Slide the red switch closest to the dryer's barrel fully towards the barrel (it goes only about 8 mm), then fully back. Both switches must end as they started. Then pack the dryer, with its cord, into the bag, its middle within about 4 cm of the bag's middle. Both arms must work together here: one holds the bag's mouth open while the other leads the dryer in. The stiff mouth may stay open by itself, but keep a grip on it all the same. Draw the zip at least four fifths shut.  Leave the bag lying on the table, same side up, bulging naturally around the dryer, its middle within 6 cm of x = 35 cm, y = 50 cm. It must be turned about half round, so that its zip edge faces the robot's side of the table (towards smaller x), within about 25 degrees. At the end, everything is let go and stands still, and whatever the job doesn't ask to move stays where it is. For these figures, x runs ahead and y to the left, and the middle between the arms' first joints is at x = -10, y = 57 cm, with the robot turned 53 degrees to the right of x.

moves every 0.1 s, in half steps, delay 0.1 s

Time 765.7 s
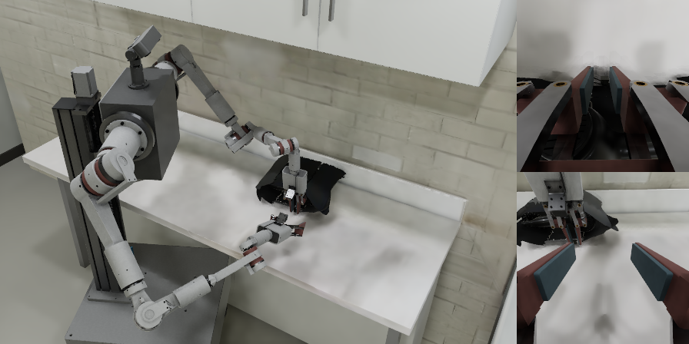C535 R532799603552536577583501444063e423785486 L534822646505599511411500546019e490771709

L475502513
L477500513
L477500511e480524504
L475502511e476526503
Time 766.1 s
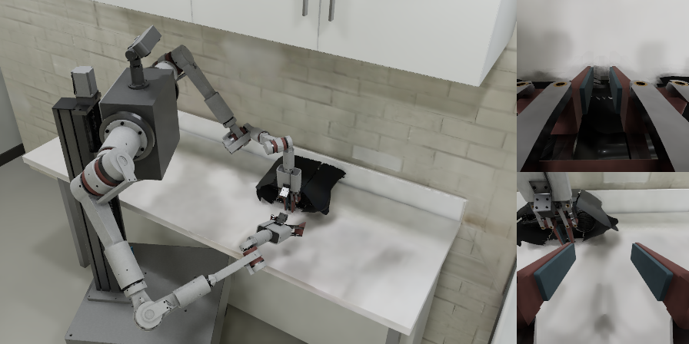C535 R532799603552536577583501444063e423785486 L528822648506599512412500547019e487774711

L473502511
L475500511
L477500511
L477502513
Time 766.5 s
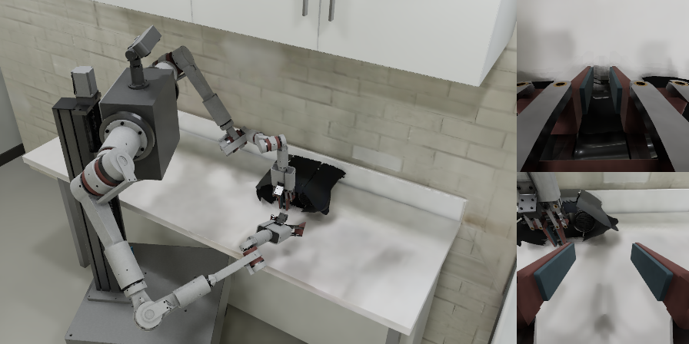C535 R532799603552536577583501444063e423785486 L523822651505599511411500546019e484779713

L475502513
L475500511e476522501
L475500511e473524497
L475502511
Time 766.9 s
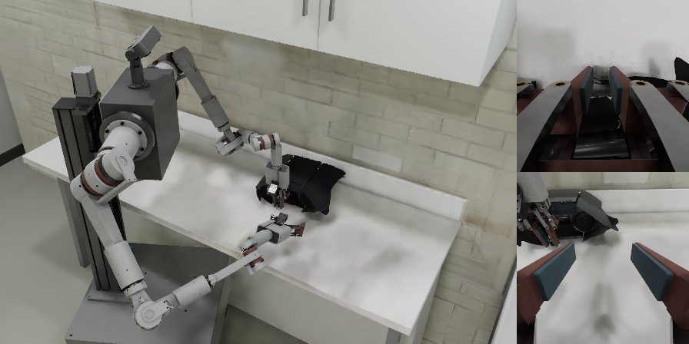C535 R532799603552536577583501444063e423785486 L518822654506599512412500547019e480782714

L475502511
L477500511
L477500511
L475500511e474520501
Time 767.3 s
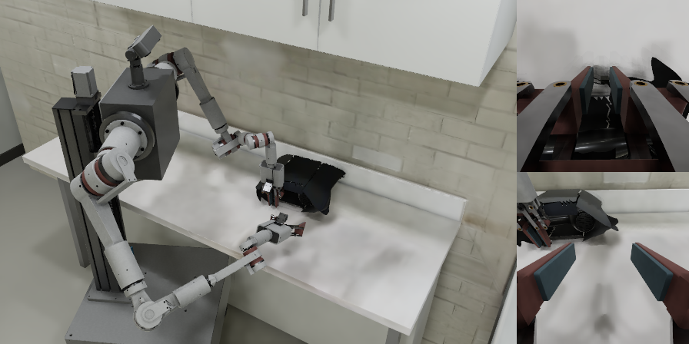C535 R532799603552536577583501444063e423785486 L513822656506599512411500546019e476785715

L475500513e472522499
L475502511
L487502506
L489500505
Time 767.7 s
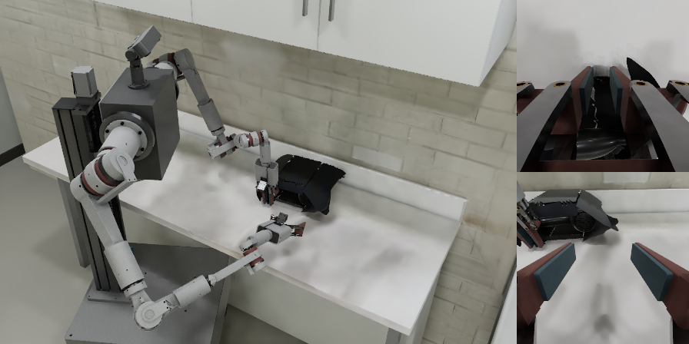C535 R532799603552536577583501444063e423785486 L509822658506599512412500547019e472789716

L483500508
L483502508e477514497
L485500506e477514493
L484500504
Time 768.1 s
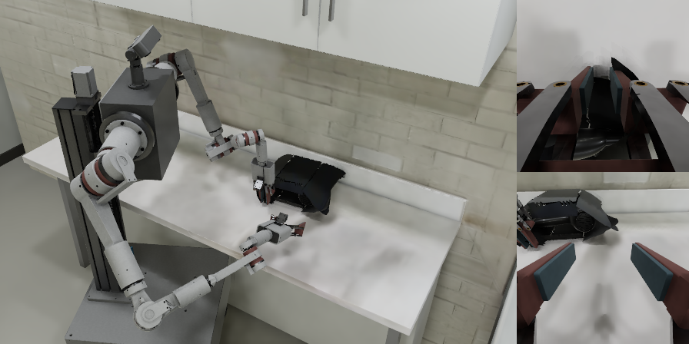C535 R532799603552536577583501444063e423785486 L505822660506599512412500547019e470790716

L489500505
L491500505
L490500503
L490500503e481510494
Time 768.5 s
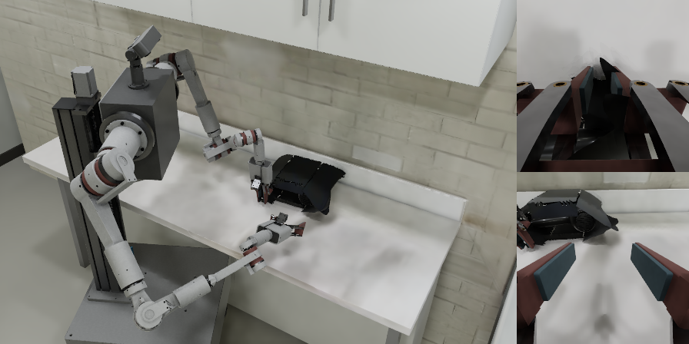C535 R532799603552536577583501444063e423785486 L503822661506599512411500546019e467792716

L493500505e481510492
L490502503
L492502503
L494500503
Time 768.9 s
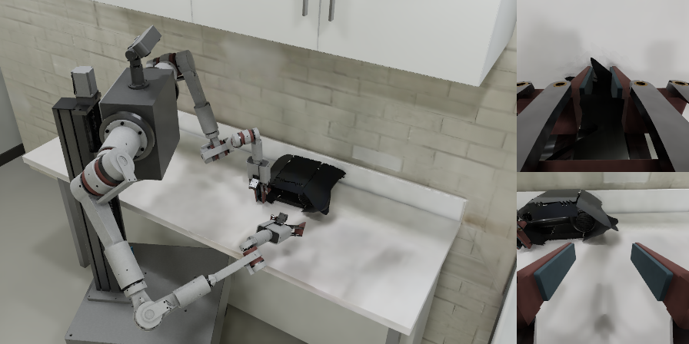C535 R532799603552536577583501444063e423785486 L502822662506599512412500547019e465793716

L494500503
L494500503
L494500503e485508492
L496500500e485508490
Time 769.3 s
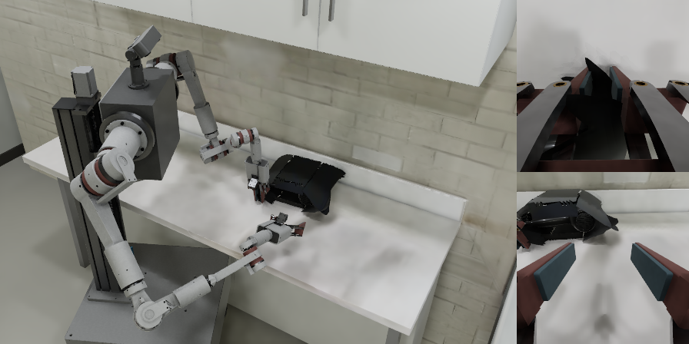C535 R532799603552536577583501444063e423785486 L500822663506599512412500547019e464794716

L494502501
L494500503
L496500502
L496500500
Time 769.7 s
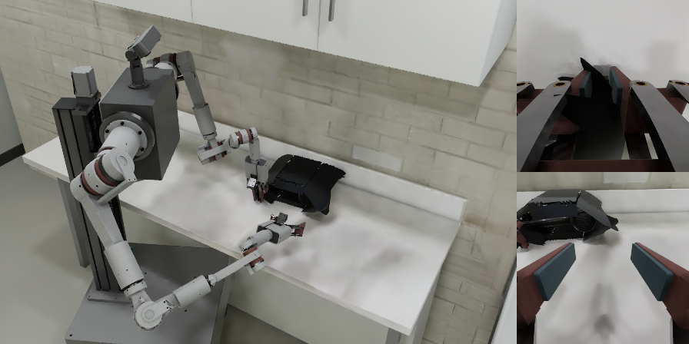C535 R532799603552536577583501444063e423785486 L500822663506599512412500547019e462795715

L496500500
L496500502
L494500503e487506493
L494500503e485506492
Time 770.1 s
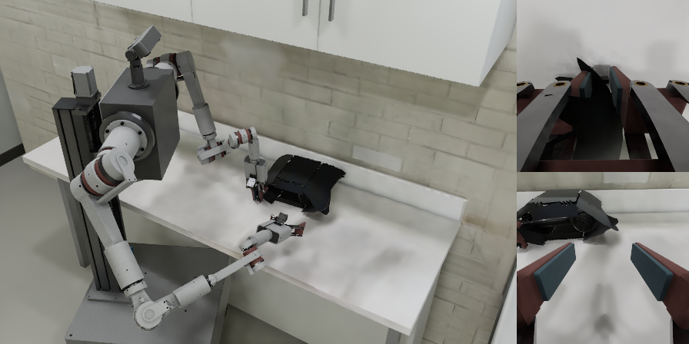C535 R532799603552536577583501444063e423785486 L499822664506599512412500547019e461795715

hold
hold
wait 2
L488500503
L477500507
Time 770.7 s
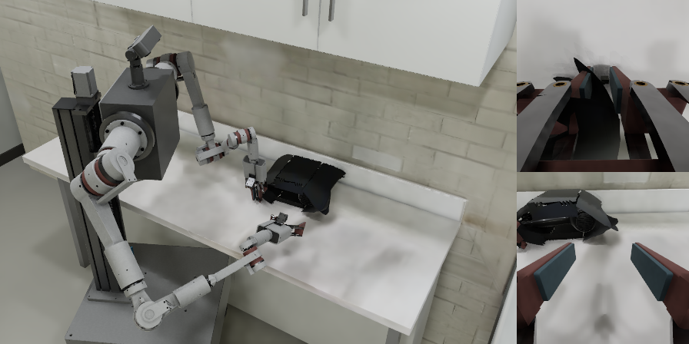C535 R532799603552536577583501444063e423785486 L498822664506599512411500547019e459796714

L473500507502500500490
L479500506
L479500506504500498490
L475500509e473510491
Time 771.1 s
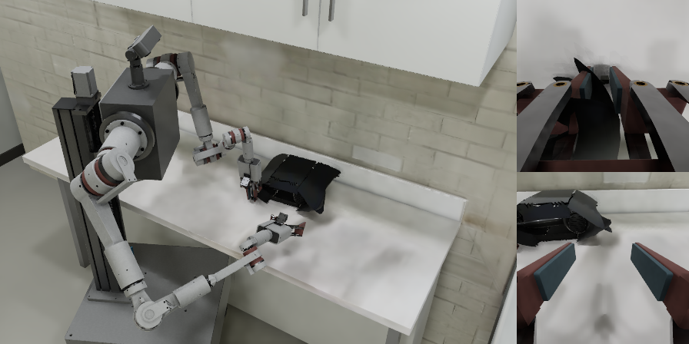C535 R532799603552536577583501444063e423785486 L492822666506599513411499546019e456798714

L473500509504500498490e471512489
L477500507
L479500506506500497490
L477500509510500497490
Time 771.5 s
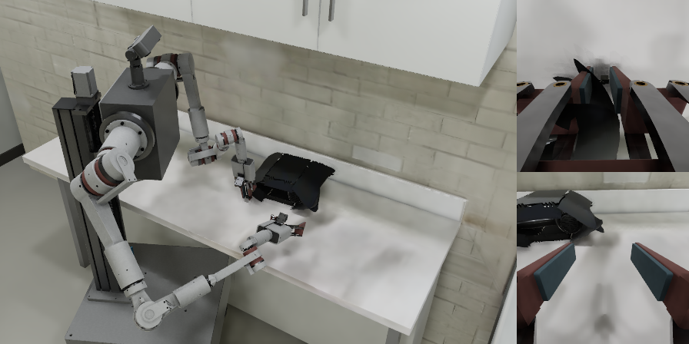C535 R532799603552536577583501444063e423785486 L487822668508598517411500546019e451800713

L475500509509500495490e472508487
L479500508507500495490e468510486
L475502509508500497490
L475502511511500495490
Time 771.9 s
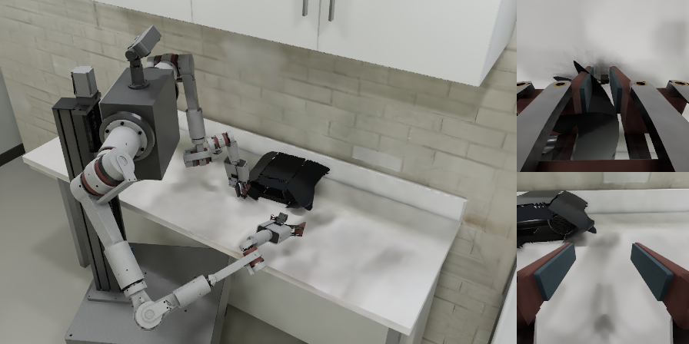C535 R532799603552536577583501444063e423785486 L482822670512596524411499546019e447801712

L475500511511500495490
L479500508509500495490e470508485
L479500508511498495490e462508482
L473502509511498495490
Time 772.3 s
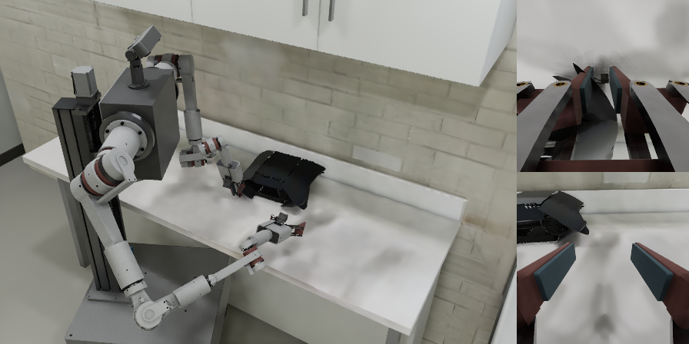C535 R532799603552536577583501444063e423785486 L477822673516593533411499545019e441802709

L475500511513500492490
L475502509511498495490
L475502507511498495490
L475502511515500494490
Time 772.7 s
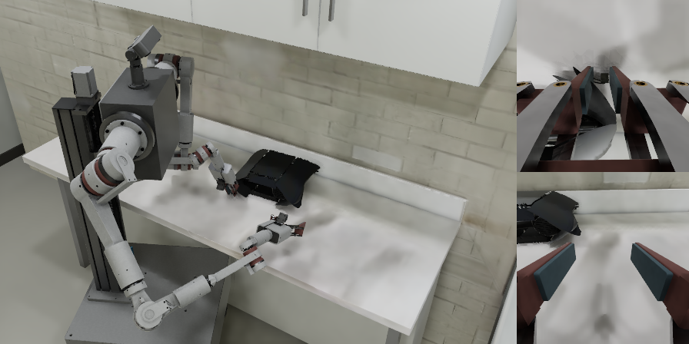C535 R532799603552536577583501444063e423785486 L473822675521588542411499545019e427804704

L473502509513498494490
L475502509511498495490
L485502506508500497490
L487500506508500497490
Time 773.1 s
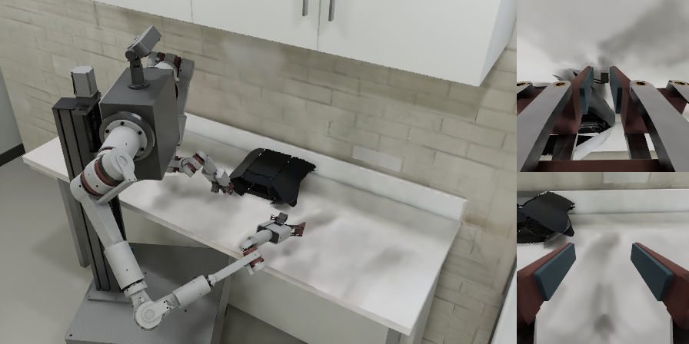C535 R532799603552536577583501444063e423785486 L468823677524584549410499544019e415804700

L485500508510500497490
L485502508509498495490
L487500508509500495490
L487500506510500497490
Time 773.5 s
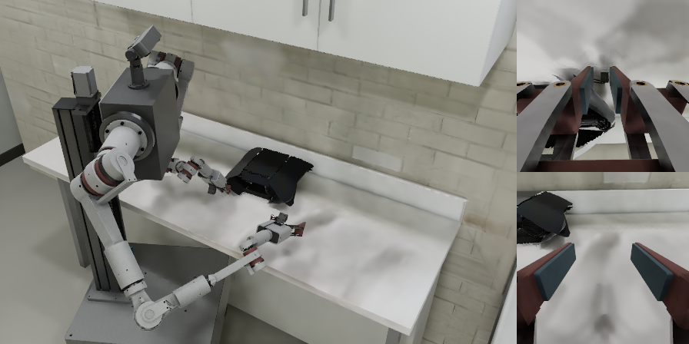C535 R532799603552536577583501444063e423785486 L466822679527579555411499545019e409804699

L487500506508498497490
L493500505506498497490
L492500503506500497490
L492500503506500495490e473496497
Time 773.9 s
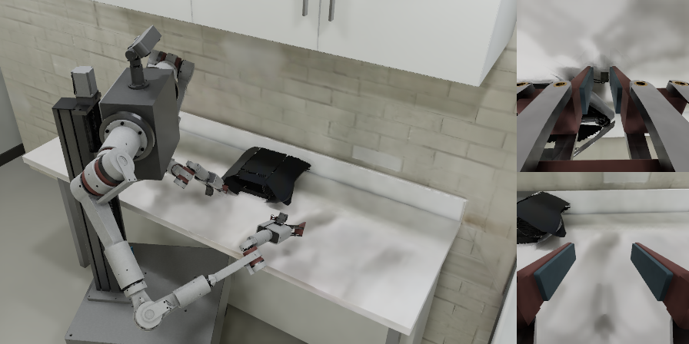C535 R532799603552536577583501444063e423785486 L464822680528575560411498545019e404803698

L491500505
L493500505504500498490
L494500503506500497490
L494500503
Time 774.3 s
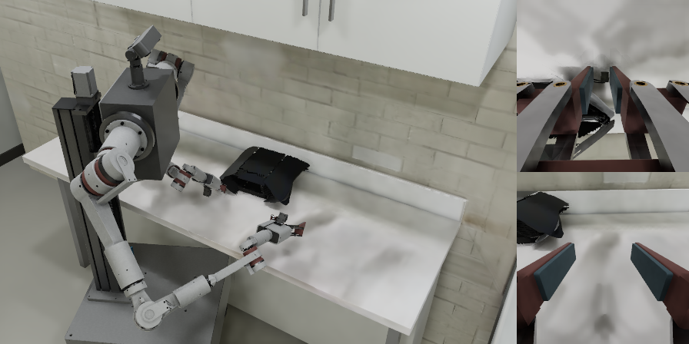C535 R532799603552536577583501444063e423785486 L462823681530572562411499545019e401803698

L496500502504500498490
L496500502e477494493
L496500502502498498490e475494491
L492500503504498500490
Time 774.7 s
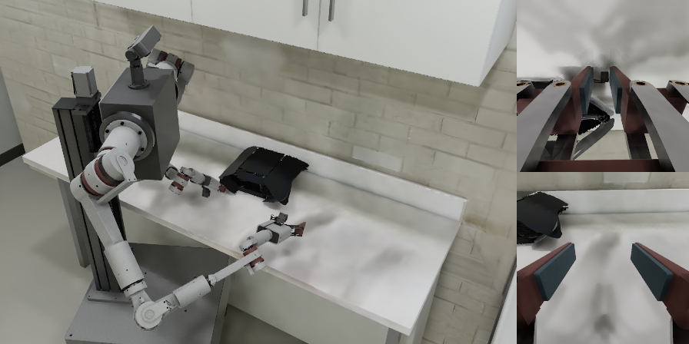C535 R532799603552536577583501444063e423785486 L461823681531571564411499545019e398802698

L494500503
L496500502502500498490
L496498502504500498490
L496498502e477492493
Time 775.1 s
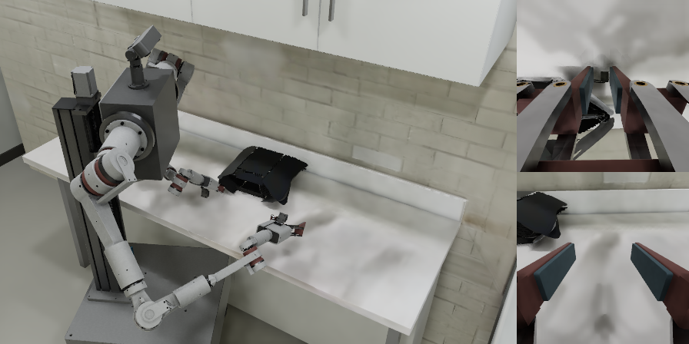C535 R532799603552536577583501444063e423785486 L460822681531569565410498545019e396801697

L498500502502498498490e473492491
L492502503504498498490
L496500502
hold
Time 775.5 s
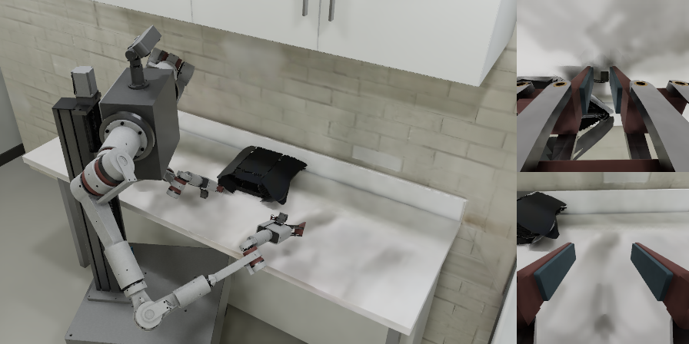C535 R532799603552536577583501444063e423785486 L460823682532567567410499544019e393801697

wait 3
L496500504
L493500507
L491500507
L493500507
